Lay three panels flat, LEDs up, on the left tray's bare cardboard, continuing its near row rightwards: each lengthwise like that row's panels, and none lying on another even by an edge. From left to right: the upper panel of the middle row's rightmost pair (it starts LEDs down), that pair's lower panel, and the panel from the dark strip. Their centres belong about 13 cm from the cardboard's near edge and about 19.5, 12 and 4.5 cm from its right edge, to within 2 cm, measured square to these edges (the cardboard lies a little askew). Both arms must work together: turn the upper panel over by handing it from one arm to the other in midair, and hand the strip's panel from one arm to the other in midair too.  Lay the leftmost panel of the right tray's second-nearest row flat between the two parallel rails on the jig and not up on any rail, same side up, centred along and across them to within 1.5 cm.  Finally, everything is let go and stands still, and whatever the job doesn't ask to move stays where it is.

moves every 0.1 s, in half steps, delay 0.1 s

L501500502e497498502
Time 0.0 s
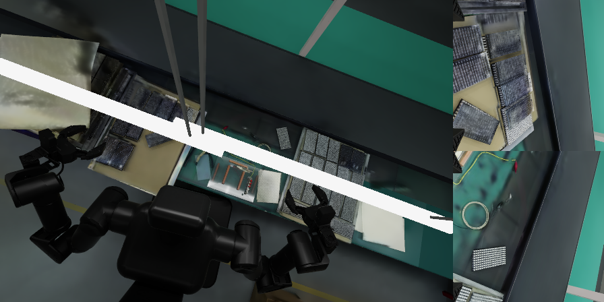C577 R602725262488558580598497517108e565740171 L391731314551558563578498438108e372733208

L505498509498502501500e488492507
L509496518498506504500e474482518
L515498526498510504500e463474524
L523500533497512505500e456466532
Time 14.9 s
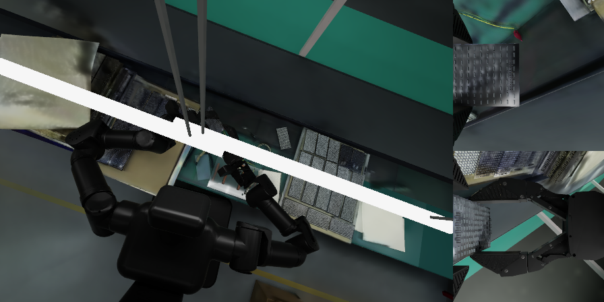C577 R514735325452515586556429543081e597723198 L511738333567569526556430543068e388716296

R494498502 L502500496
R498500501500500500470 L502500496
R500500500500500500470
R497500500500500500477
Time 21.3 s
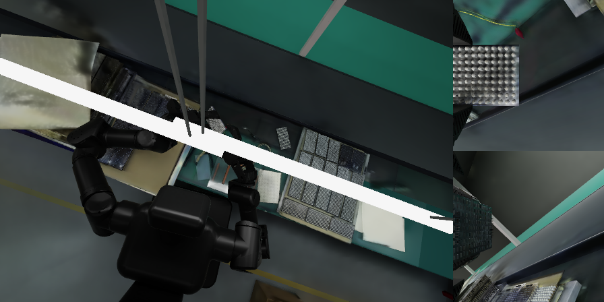C577 R513733325452514586444571457107e556751190 L512736333567570526557430543068e390715297

hold
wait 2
R505492493 L498492504
R507482487 L496484508
R510476484 L496480511
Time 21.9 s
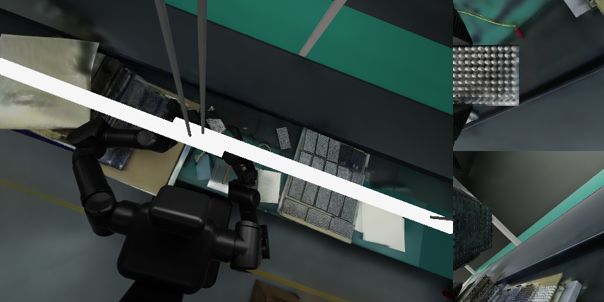C577 R514731324451514586444571457108e556751189 L512735333567570525557430543068e390715297

R510478484 L494480512
R507486489 L495488507
R503496495 L497494505
Re510496500
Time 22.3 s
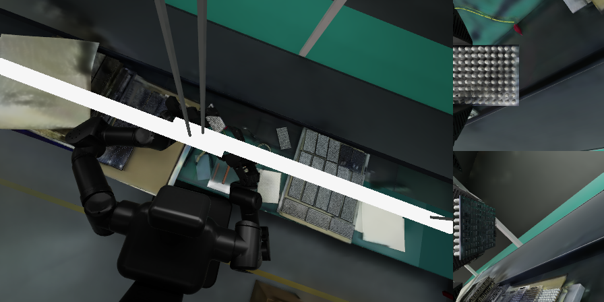C577 R515728322452514586444571457108e557750188 L511732335567570526557430542068e390714298

Re510498500
hold
hold
hold
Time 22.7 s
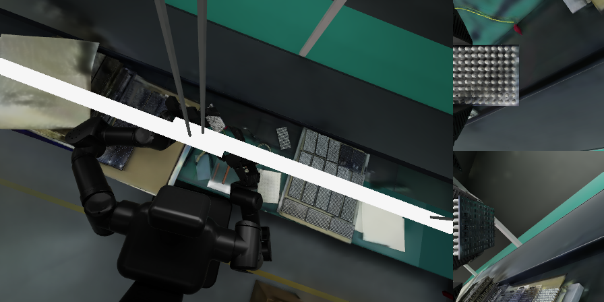C577 R515728322452514586444571457108e558750188 L511732335567570526557430542068e389713298

hold
L497502500e496500498
L492506499504504502490e489498496
L482512499508508507490e478494492
L472520499510510510490e470488488
L464528496513512513490e462484484
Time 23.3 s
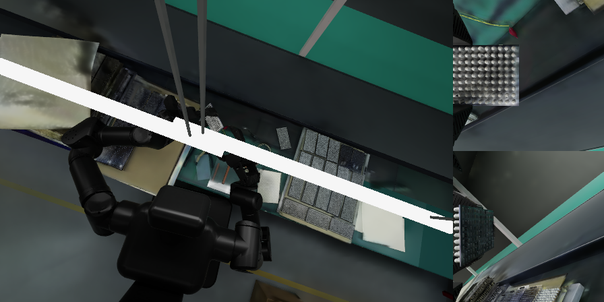C577 R515728322452514586444571457108e558750188 L508735335565571526562430536068e385712296

L454534493514516517490e456480479
L445542488514520522490e450478475
L430548486516522523490e444474468
L422556478514524527490e442470462
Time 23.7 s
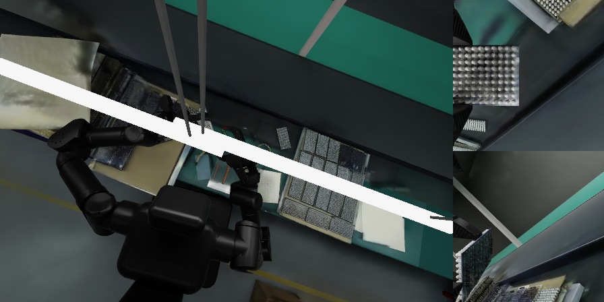C577 R515728322452514586444571457108e558750188 L496742333558577526575437519068e375707291

L411562471512524529490e442466459
L402566462509526531490e442464452
L393566457507528532490e445462449
L385566450503528533490e447460445
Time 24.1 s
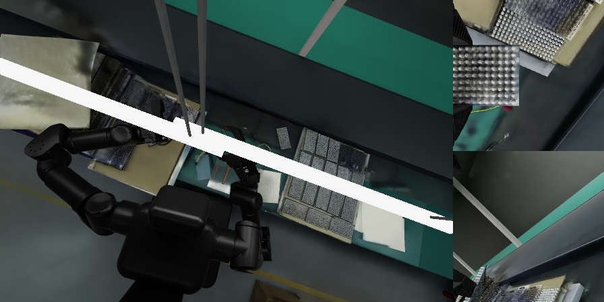C577 R515728322452514586444571457108e558750188 L476755326544587522589455498068e364700281

L377564444500526533490e452458441
L375558438497526532490e456458440
L373554432495524532490e462460441
L376546432493522531490e467462442
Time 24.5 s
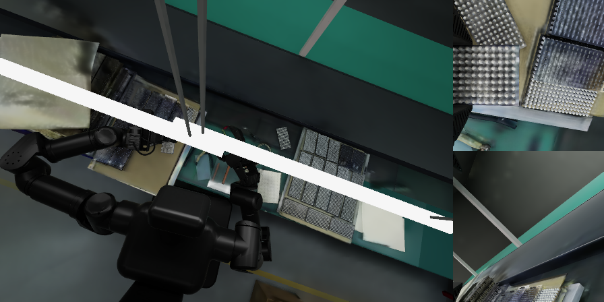C577 R515728322452514586444571457108e558750188 L449768314525596515596478481068e354691269

L381538428491520527490e474464444
L389530429488518524490e479466448
L400524434489516521490e484470454
L416518441489514519490e488476461
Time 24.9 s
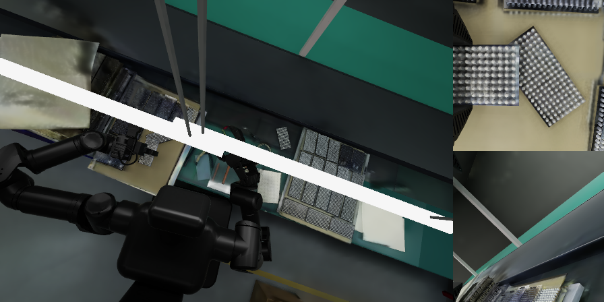C577 R515728322452514586444571457108e558750188 L426774300508599506595494468068e350684259

L432512449490510516490e491480469
L450506463493508511490e494486477
L470504478497504505490e496492485
L491502489e499498496
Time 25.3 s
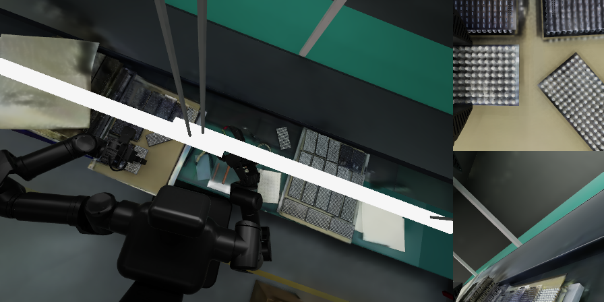C577 R515728322452514586444571457108e558750188 L415776292500600501593500463068e348681253

L501502494
hold
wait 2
L505510503
L506518508
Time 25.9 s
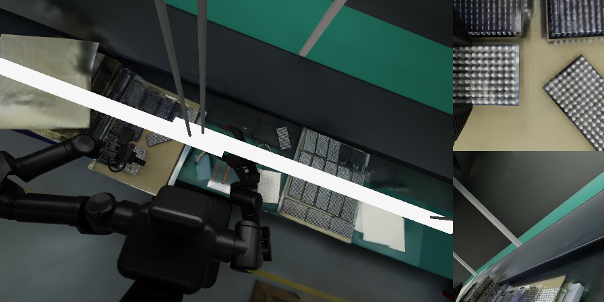C577 R515728322452514586444571457108e558750188 L415776292500600501593500463068e348681253

L505526506
L502528503
L502528499
L500526497
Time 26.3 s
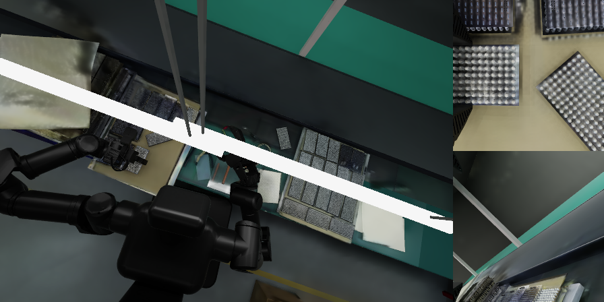C577 R515728322452514586444571457108e558750188 L416781294500600501593500463068e349683255

L500518497
L499512498
L500514500
L499512498
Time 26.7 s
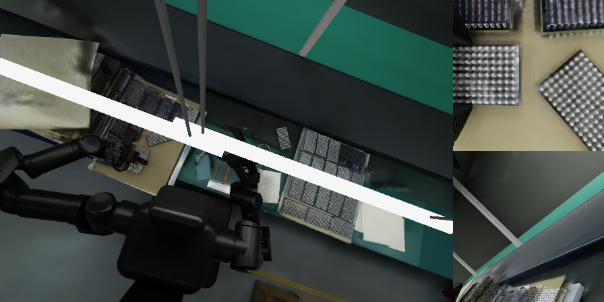C577 R515728322452514586444571457108e558750188 L416784294500600501593500463068e349684256

L500510497
L499506498498500501514
L500502497498500501507
L500500500500500500505
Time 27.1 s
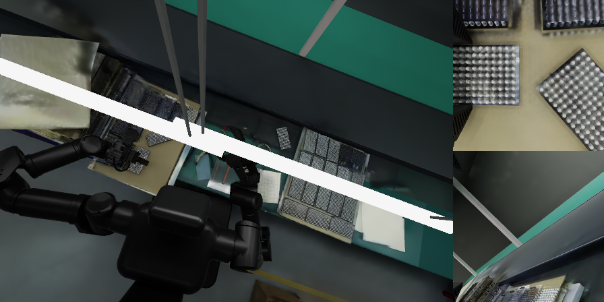C577 R515728322452514586444571457108e558750188 L416786294500600500593500463074e349685257

L500502500
hold
hold
L499488498
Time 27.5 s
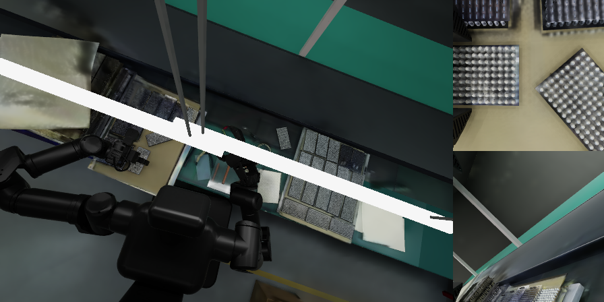C577 R515728322452514586444571457108e558750188 L416786294500600500593500463074e349684257

L500476500
L501480504
L501480504500500500512
L500474500500500500512
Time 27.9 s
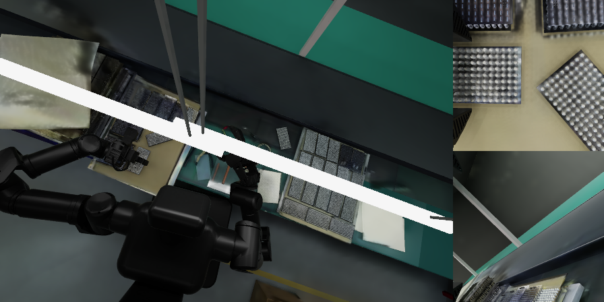C577 R515728322452514586444571457108e558750188 L416781293500600499593499463079e349683256

L499482506503500500509
L500482503
L501474502
L501480504
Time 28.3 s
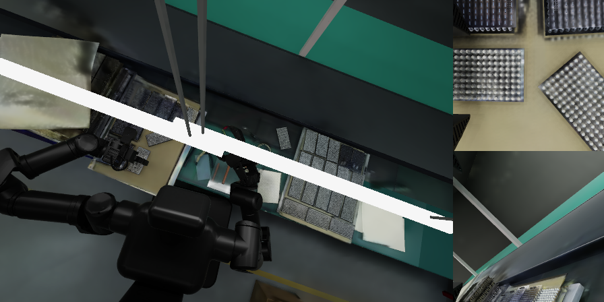C577 R515728322452514586444571457108e558750188 L416777293500600499593500464086e348682255

L501492504
hold
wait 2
L507500505502504499500e501504504
L524504514502510493500e504512515
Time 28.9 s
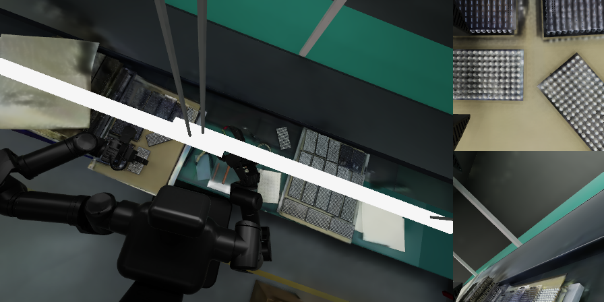C577 R515728322452514586444571457108e558750188 L416776294500600500593500463086e349683256

L545510525505518486500e508522529
L561512536506526482500e513528543
L573512542507534479500e520532555
L577510544506540482500e530530568
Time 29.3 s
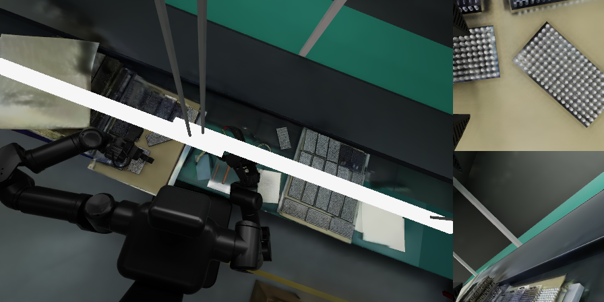C577 R515728322452514586444571457108e558750188 L428779300513599503583491445086e352687264

L572508543506544488500e538524577
L563506545504548492500e547512583
L545504548504548499500e553498583
L529500551503544508500e557486580
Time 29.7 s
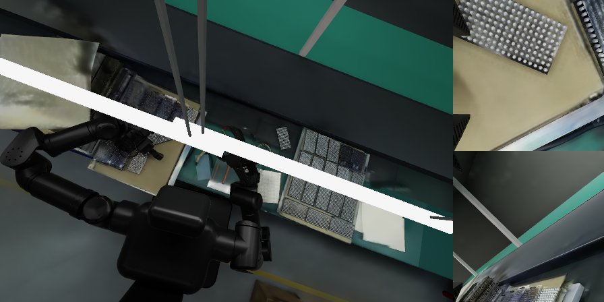C577 R515728322452514586444571457108e558750188 L441780309520598500559488420086e360690279

L513492553503538513500e561478574
L500486558504532518500e558470564
L489482557503526520500e555466554
L485480552505518519500e548466541
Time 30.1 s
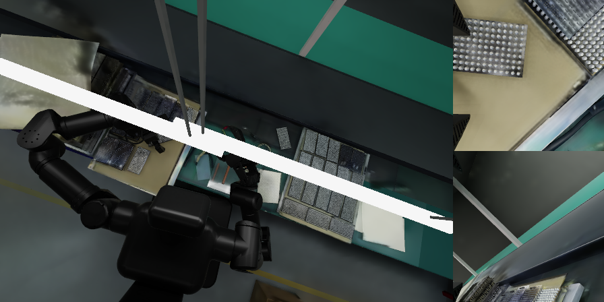C577 R515728322452514586444571457108e558750188 L442778319508600498538495408086e371686292

L486480541505512516500e534472527
L488488524503506510500e521482517
L496496511e508492507
L497500502
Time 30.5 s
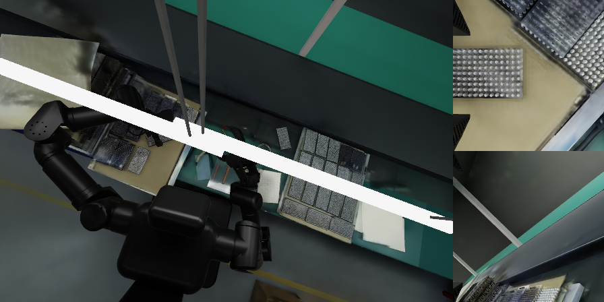C577 R515728322452514586444571457108e558750188 L440776325500600501533500406086e377682297

hold
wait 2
L501512502
L501522502
L500528500
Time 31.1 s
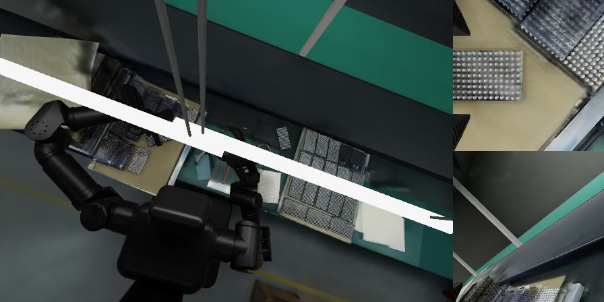C577 R515728322452514586444571457108e558750188 L440778326500600501533501406086e377681297

L499530498e507492505
L500530497e507490505
L496528501
L498522501
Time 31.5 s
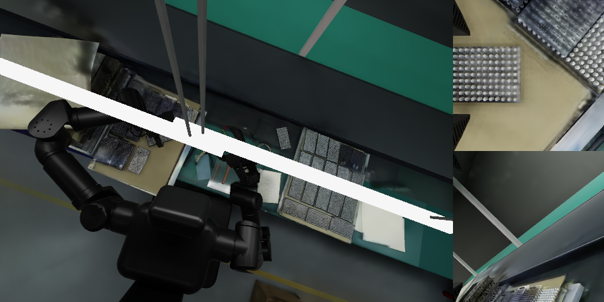C577 R515728322452514586444571457108e558750188 L440783326500600501533501406086e378682298

L500518497
L499512498
L499510498
L500506500500500500466e505488503
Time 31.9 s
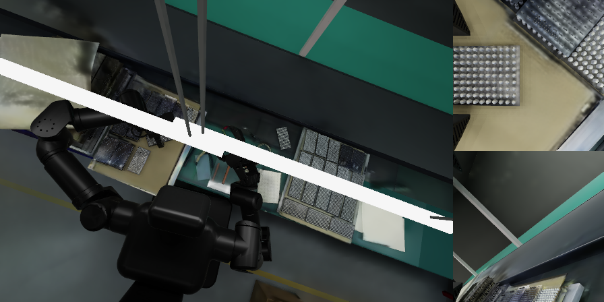C577 R515728322452514586444571457108e558750188 L440786326500600500533500406086e379682298

L500504500500500500466e505486503
L497500502500500500473
L500500500500500500486
L500500500500500500485
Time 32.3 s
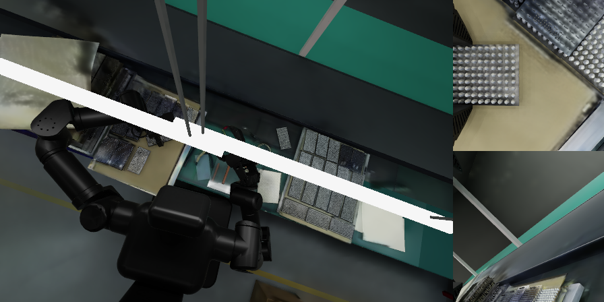C577 R515728322452514586444571457108e558750188 L440786325500600500533500406068e379681298

L500500500500500500485
L500488500
L500476500
L501480502
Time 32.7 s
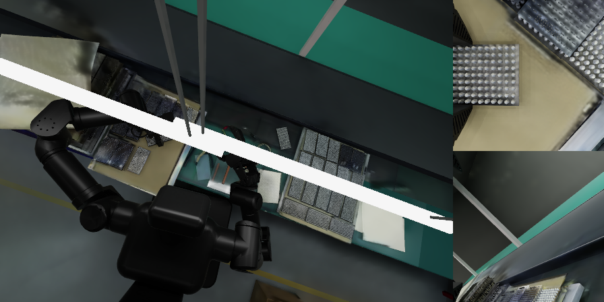C577 R515728322452514586444571457108e558750188 L440784325500600500533500406068e379680298

L503480500
L502474499
L502480503e503476500
L501480502e502474499
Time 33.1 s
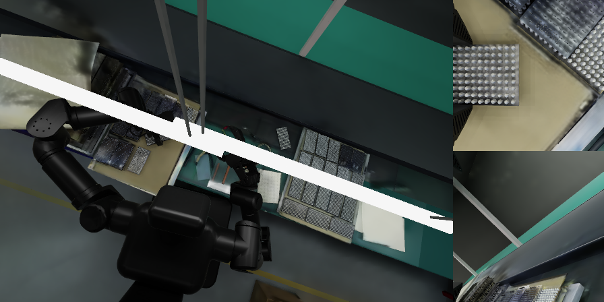C577 R515728322452514586444571457108e558750188 L440780326500600500533500406068e379678298

L499474498
L500480500
L501486502500490500490
L502486499500478500490
